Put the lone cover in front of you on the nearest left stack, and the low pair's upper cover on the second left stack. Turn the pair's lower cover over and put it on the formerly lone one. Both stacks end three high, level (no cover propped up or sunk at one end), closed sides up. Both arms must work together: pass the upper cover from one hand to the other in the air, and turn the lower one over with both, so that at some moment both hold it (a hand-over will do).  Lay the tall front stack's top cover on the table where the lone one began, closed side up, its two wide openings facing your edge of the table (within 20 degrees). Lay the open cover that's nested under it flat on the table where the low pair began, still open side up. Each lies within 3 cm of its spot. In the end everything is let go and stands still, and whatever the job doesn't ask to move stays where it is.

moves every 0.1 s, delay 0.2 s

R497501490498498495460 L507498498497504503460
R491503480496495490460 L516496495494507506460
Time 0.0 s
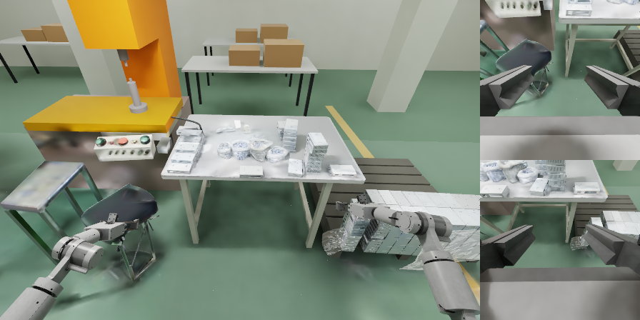C538 R615686413500565576600501500074e618643271 L383700403501566575600502497075e379645262 E500537

R486503465494493483466 L529491493490513512460
R483504454492491477485 L539488491488518517479
R479505445492490474500 L548483489488520522500
R479503440492490473500 L553482486487521526500
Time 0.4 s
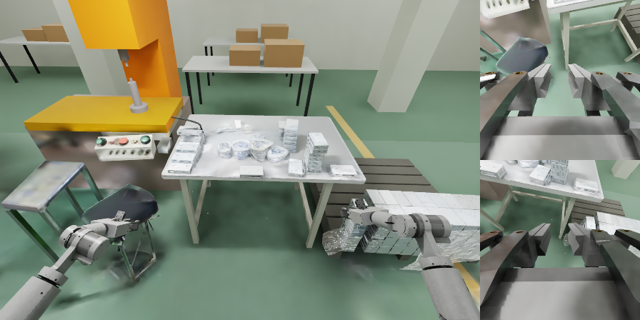C538 R612686403508569571598481507027e616644266 L391698400501575567597514482023e378644269 E500537

R478503438494490473500 L556480486493519530500
R479502439496490474500 L556479486498518532500
R480502437497490476500 L557481484505518532500e530496511
R480500438498490477500 L556480486511517530500e524497503
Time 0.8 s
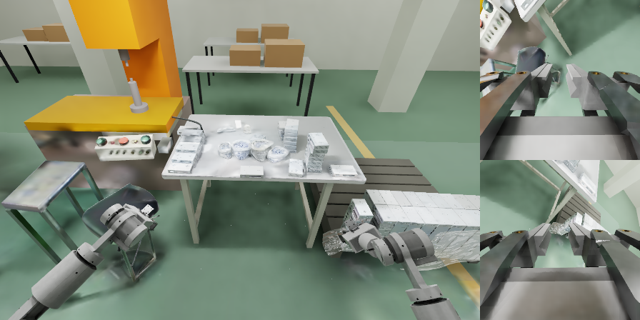C538 R604686379527569567581446523028e609645252 L412690395486581557575547453022e386641283 E500537

R480500438499488479500 L554483485517518528500
R480499438500487481500e515490453 L553483485522518525500
R481498437500487482500e522488455 L552486483524521520500
R482497439501486483500 L551486484526523515500e485502491
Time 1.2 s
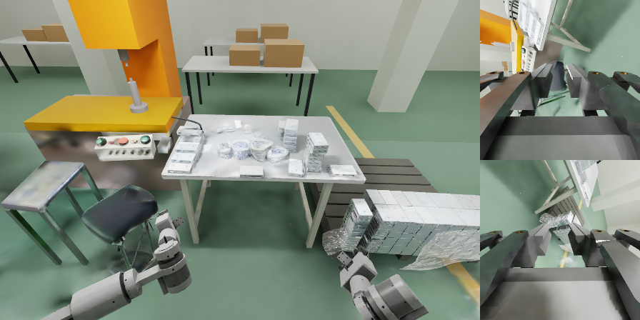C538 R596686353537560571555424535028e608643230 L434681390471557577534581453022e395641284 E500537

R483497441501486487500 L548489484526526511500e475500498
R484497444500486489500 L547489484525528509500
R487497453500487491500 L544490483522530505500
R488498460500489493500 L544490483520532503500
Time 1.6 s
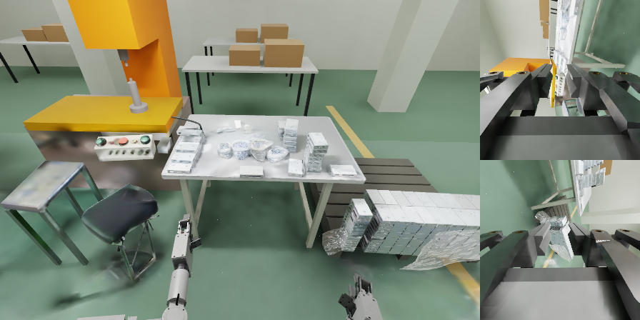C538 R589683329535550579529414542028e617636212 L455675384494517598506598483022e389641281 E500537

R492499471500492496500 L541491484517534501500
R493500479500494497500 L542490484514536501500
R497501489500497498500 L539490484510537501500
R498502495 L539490482507538501500
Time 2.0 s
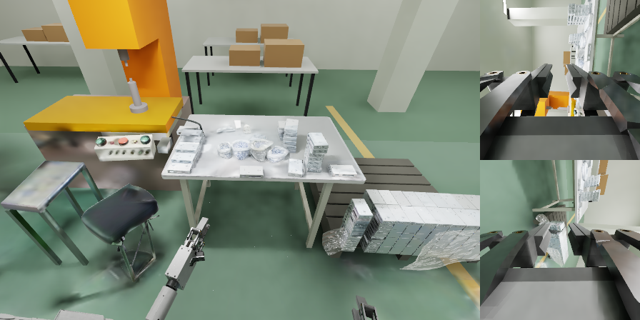C538 R584682315528547584515412544028e624630203 L472670378540490591504599510022e376636291 E500537

R498502498 L536490483503537502500
R498502498 L535489483501537504500
R498502498 L531489484498533506500
R498502498 L528489485496530507500
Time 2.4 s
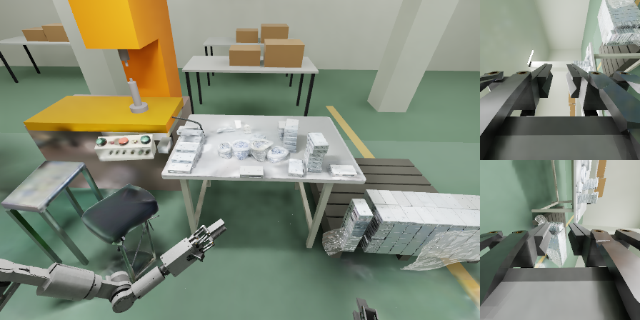C538 R584681313527546584514411544028e625629202 L488665371582484555511599512022e369622312 E500537

R499502499 L523491487496524507500
L519493489497519507500
L514497490497514506500
Re497497495 L510499492499510505500
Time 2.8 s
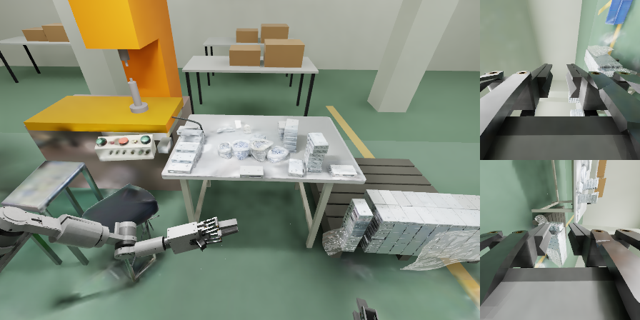C538 R584681313527546584514411544028e625629202 L499660366598494519506600503022e373605330 E500537

Re497497495 L505501495499505503500
L503502496
L502503497
L501504496
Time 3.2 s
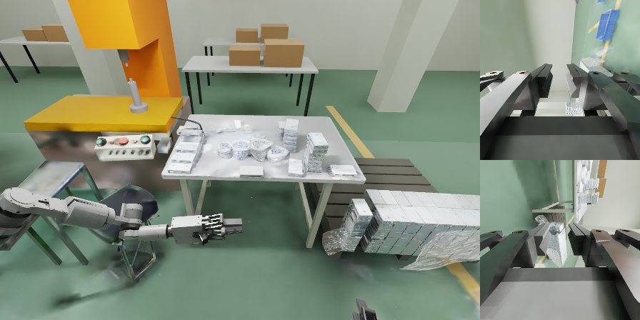C538 R584681313527547584514411544028e625629201 L502658365600499508501600501022e376598335 E500537

L501504496
L501504497
L501502498
L500501498
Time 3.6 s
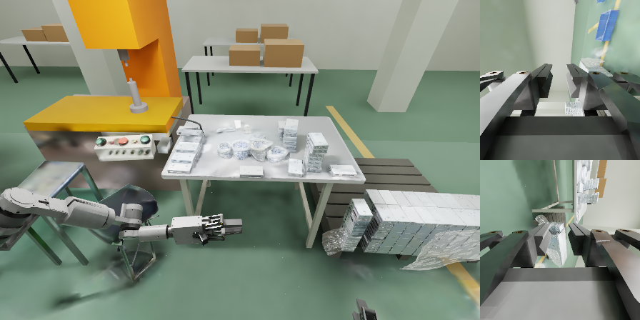C538 R584681313527546584514411544028e625629201 L501658365600499508501600501022e376598335 E500537

hold
hold
hold
hold
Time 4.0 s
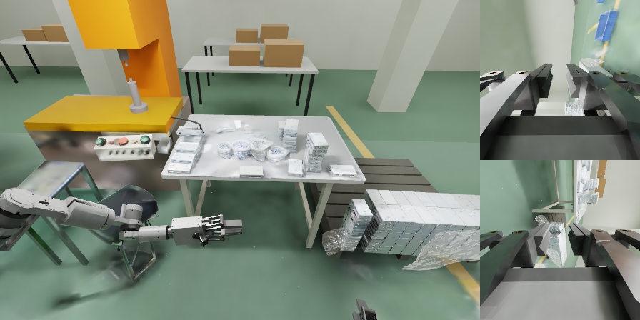C538 R584681313527546584514411544028e625629201 L501659364600500508500600500022e376599335 E500537

R500507499e500507499 L500507500e500508499
R500514500e500514499 L501514500e500515499
R500518500e500518500 L500519500e501519500
R500518500e500518500 L500518500e501518500
R500518500e500518500 L500517500e500518500
R500518500e500518500 L500518500e500519500
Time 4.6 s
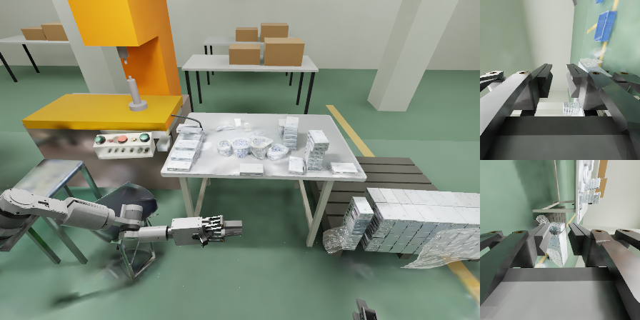C538 R582680317527546584514411544028e623627204 L499657367600500508500600500022e374597338 E500537

R500518500e500518500 L500518500e501519500
R500511500e500512500 L500512500e501512500
R500506500e500506500 L500506500e501507500
R500503500e500504499 L500503500e500504501
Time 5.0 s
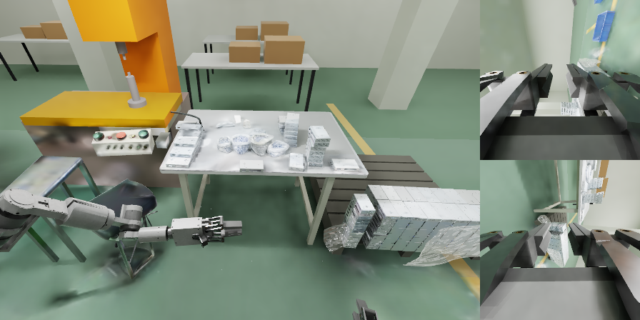C538 R586680313526547585513411545028e627627201 L503658363600500508500600500022e378596334 E500537

R500503500e500504499 L500503500e500504501
R500503500e500505499 L500503500e500504502
R500503500e500506498 L500503500e499503502
R500502500e500507498 L500503500e499504503
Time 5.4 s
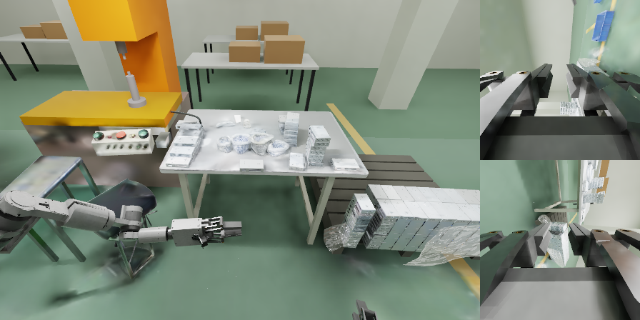C538 R586681313526547584514412545028e627627201 L503658364600500508500600500022e378597333 E500537

R501504499e500505499 L500504500e500504501
R500503500e500503499 L500502501e500503500
R500503500e500504499 L500502500e500504501
R500503500e500505499 L500502500e499504501
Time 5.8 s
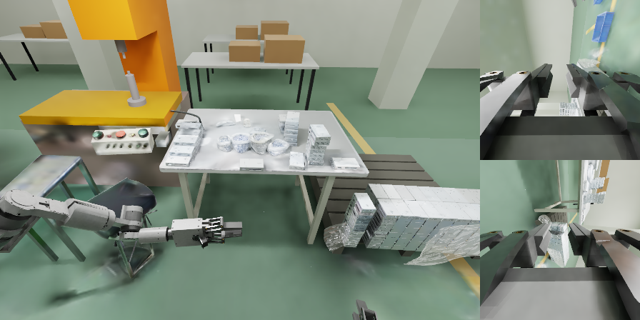C538 R584683312526547585513412545028e625629200 L501661362600500508500600500022e376600332 E500537

R500503500e500506499 L500503500e499504502
R500503500e500506498 L500503500e500504502
R501504499e500505499 L500504500e500504501
R500503500e501503499 L500503501e501504500
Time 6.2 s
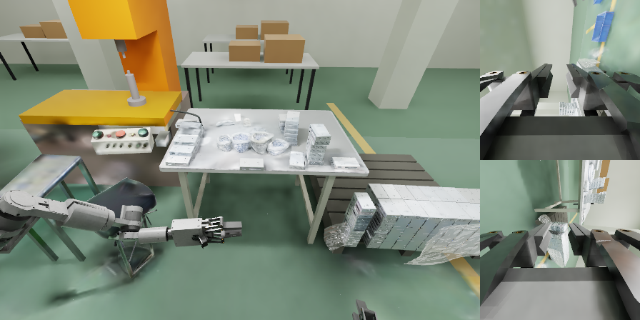C538 R584683312526547585513412545028e625630200 L501661361600500508500600500022e376600331 E500537

R500503500e500504499 L500503500e500504501
R500503500e500505499 L500503500e500503502
R500502500e500506498 L501503500e499503502
R500502500e500506498 L501502500e499504502
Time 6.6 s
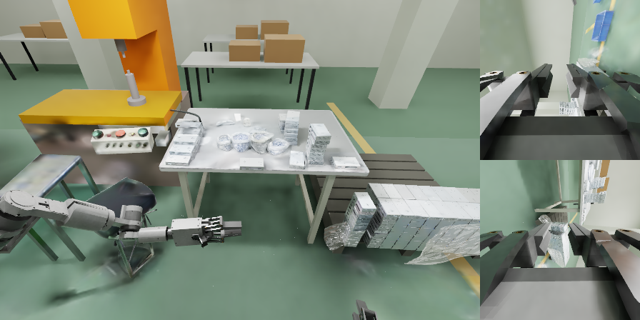C538 R584683312526547584513412545028e625630200 L501661362600500509500600500022e376600332 E500537

R500503500e500504499 L500502500e499503501
Re500501500 Le500501500
Re500501499 Le500501500
Re501501499 Le501501500
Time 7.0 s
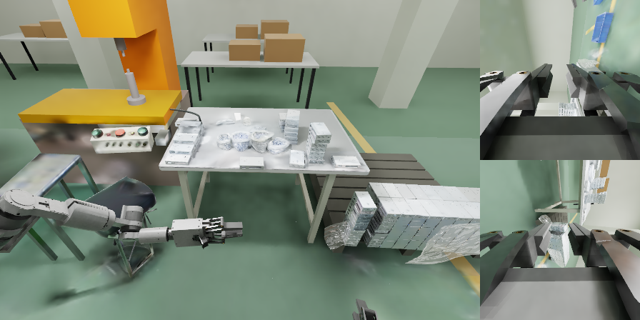C538 R583681315525547585513411545028e626628204 L501659364600500509500600500022e375598334 E500537

Re501501500 Le501501500
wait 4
B505501501
B510502502
B514502503
B518503504
B520504504
B520504504
B520504504
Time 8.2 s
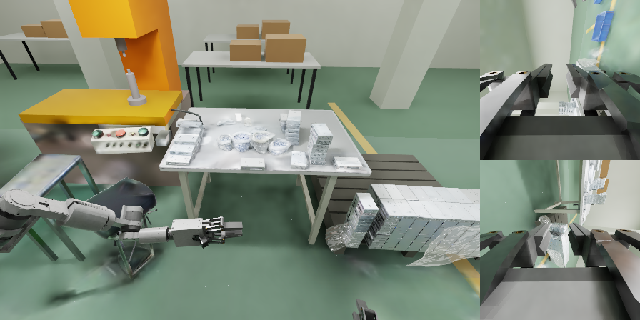C537 R583680315526547584513411545028e624627203 L501658365600500508500600500022e375597336 E500537

B520504504
B520504504
B520504504
B520504504
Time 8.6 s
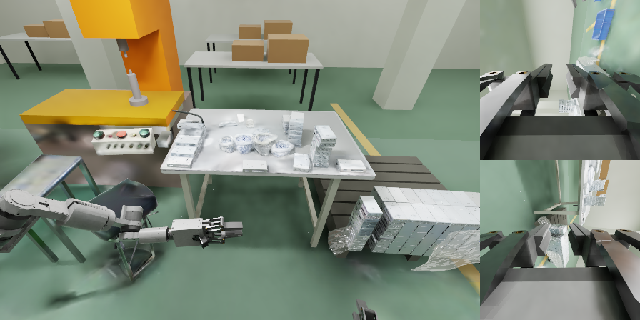C537 R582676316526547585513411545028e624623204 L500654365600500508500600500022e375593335 E500537

B520504505
B520504504
B520504504
B520504504
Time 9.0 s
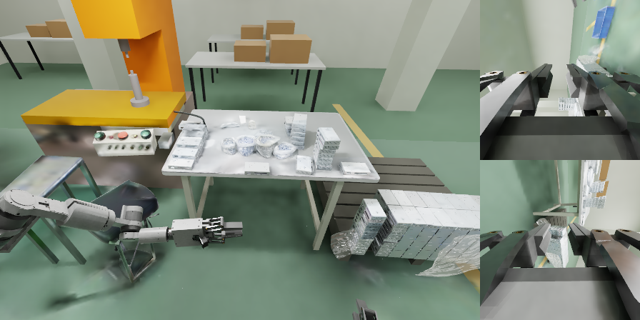C538 R581679314526547585513411545028e623626202 L499657363600500508500600500022e374596334 E500537

B520504505
B520504504
B520504504
B520504504
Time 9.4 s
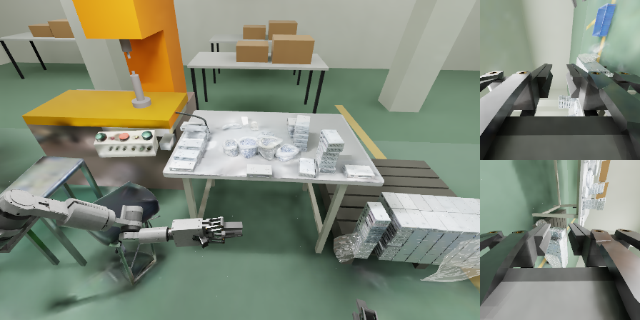C538 R589682317526547585513411545028e631629205 L507660365600500509500600500022e381599335 E500537

B520504504
B520504505
B520504505
B520504505
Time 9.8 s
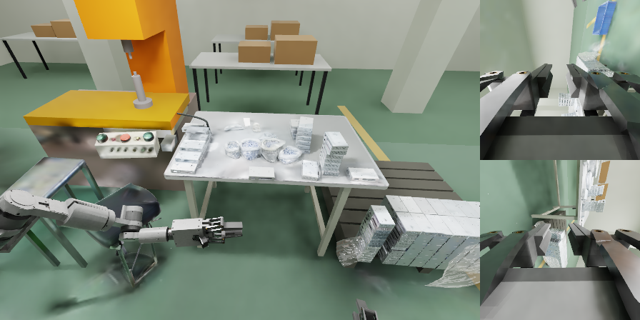C537 R582682315527547584513411545028e623629203 L501660365600500507500600500022e375599337 E500537

B520504504
B520504504
B520504504
B520504504
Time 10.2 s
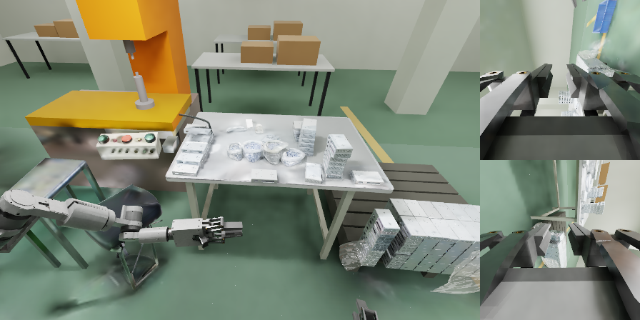C537 R585680316525547585512411545028e628627205 L502658364600500509500600500022e377597333 E500537

B520504504
B520504504
B520504504
B520504504
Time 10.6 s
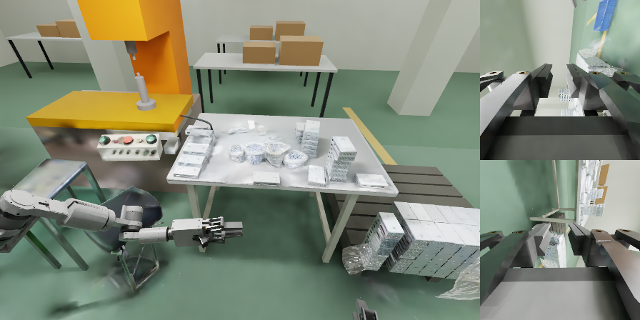C537 R583681317526547585513411545028e625628205 L500659366600500509500600500022e375598336 E500537

B520504505
B520504505
B520504504
B520504504
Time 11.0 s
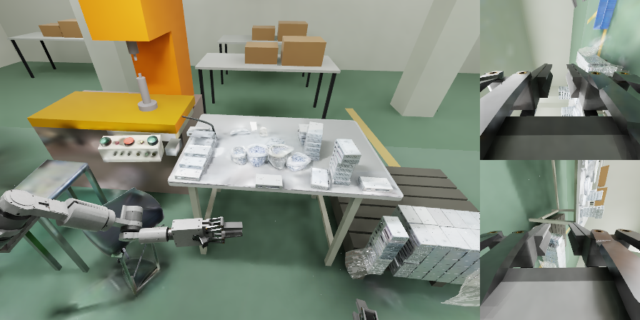C536 R580677317526547585513411545028e622624205 L498655366600500508500600500022e373594336 E500537

B520504504
B520504504
B520504505
B520504505
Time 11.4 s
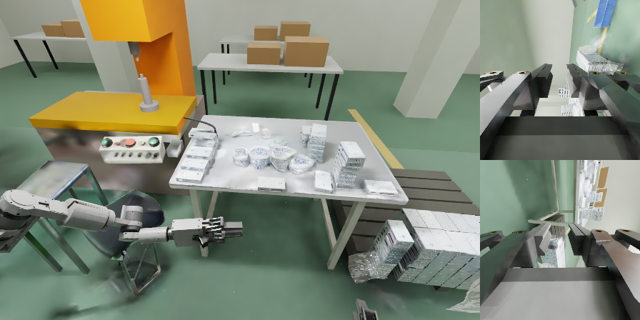C537 R583680311526547585513411545028e624627199 L501658361600500508500600500022e375597332 E500537

B520504504
B520504504
B520504504
B520504504
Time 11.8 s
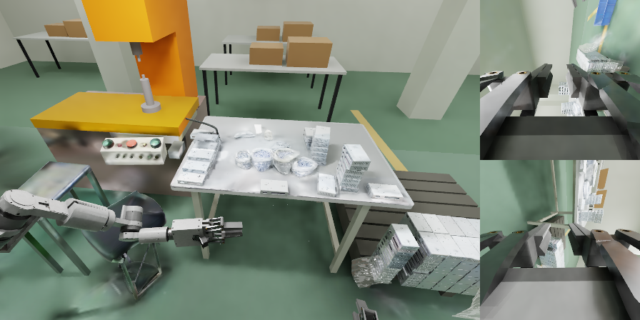C538 R584683314527547584513411545028e625630201 L502661363600500507500600500022e377600335 E500537

B520504505
B520504504
B520504504
B520504504
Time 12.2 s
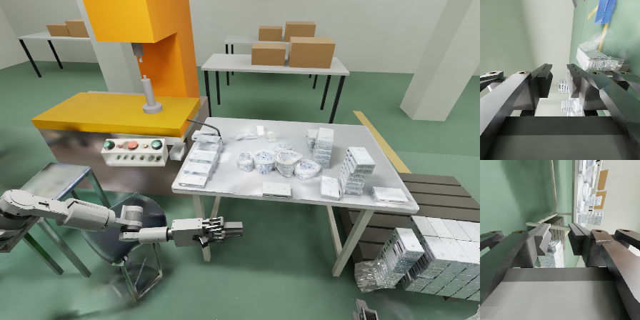C537 R582680315526547585513411545028e624627203 L499658364600500508500600500022e374597334 E500537

B520504505
B520504505
B520503504
B520503504
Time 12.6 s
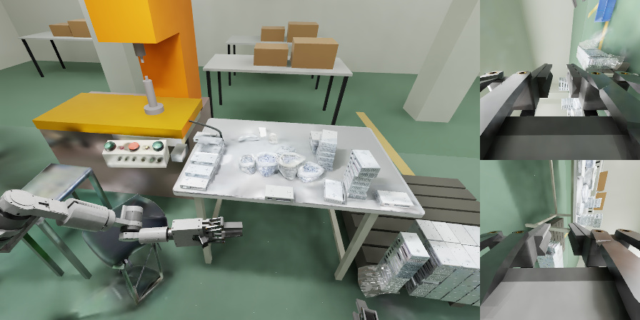C538 R578683312526547584513411545028e619630200 L496661362600500508500600500022e371600333 E500537

B520504504
B520504504
B520504504
B520504505
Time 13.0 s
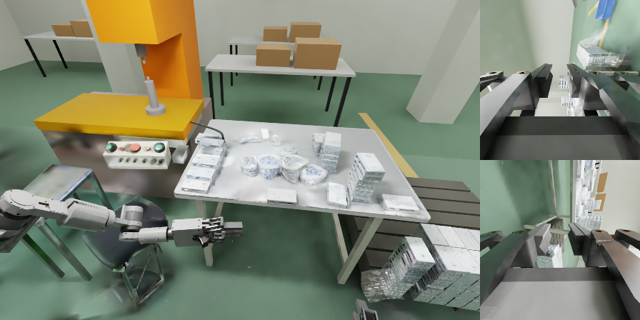C537 R578679316526547585513411545028e620626204 L496656365600500508500600500022e370596335 E500537

B520504505
B520504504
B520504504
B520504504
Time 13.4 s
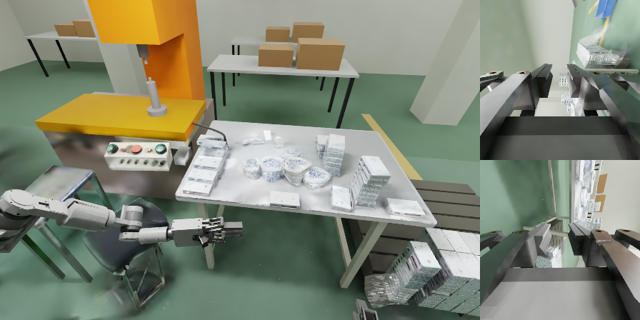C538 R586682316524547585512411545028e630629205 L503660363599500510500600500022e378599331 E500537

B520504504
B520504505
B520504505
B520504504
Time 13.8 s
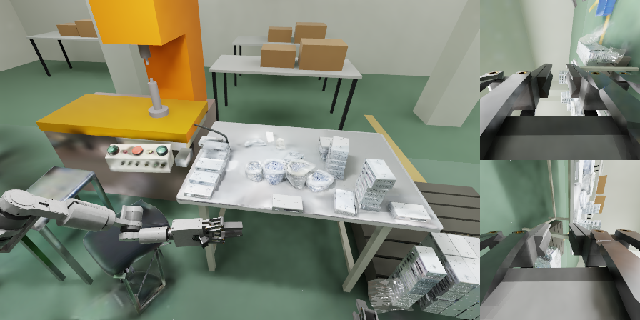C538 R584682313527547584513411545028e625629201 L502660363600500507500600500022e377599335 E500537

B520504504
B520504504
B520504504
B520504504
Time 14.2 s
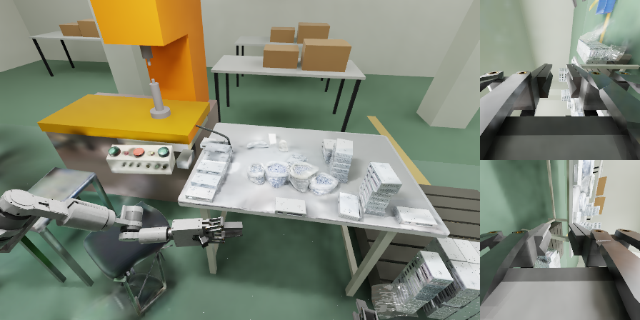C537 R582678319525547585513411545028e625624207 L500655367600500509500600500022e375595337 E500537

B520503504
B520503504
B520503505
B520504505
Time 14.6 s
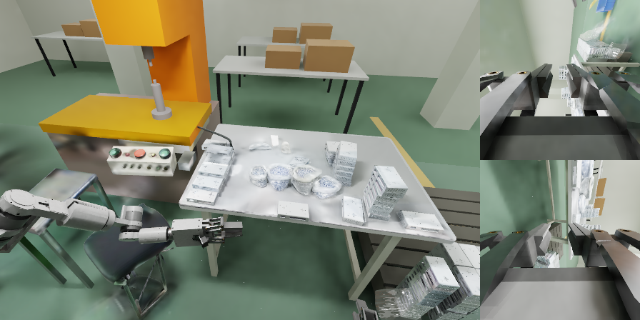C537 R584675316527547584513411545028e626622204 L503652366600500507500600500022e377592337 E500537

B520504504
B520504504
B520504504
B520504504
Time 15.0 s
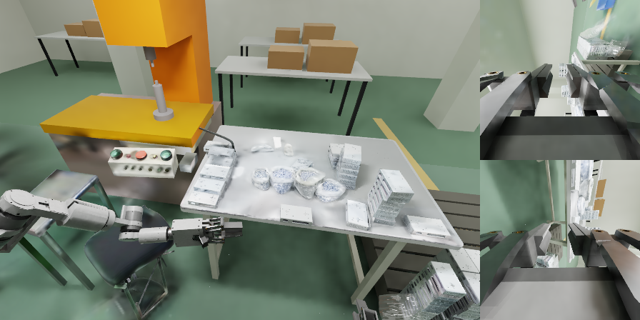C538 R577681315527547584514411545028e617628202 L495659365600500507500600500022e370598337 E500537

B520504504
B520504505
B520504505
B520504504
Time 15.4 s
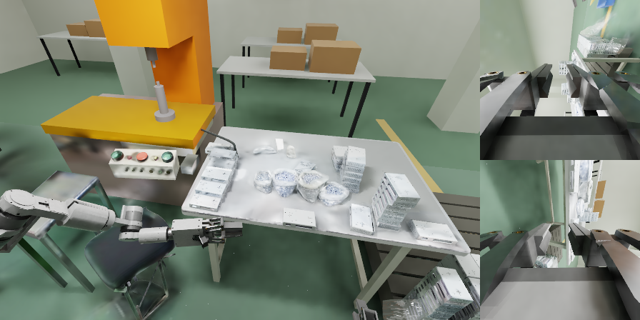C537 R585682318525547585512411545028e629629206 L502660365600500510500600500022e377599334 E500537

B520504504
B520504504
B520504504
B520504504
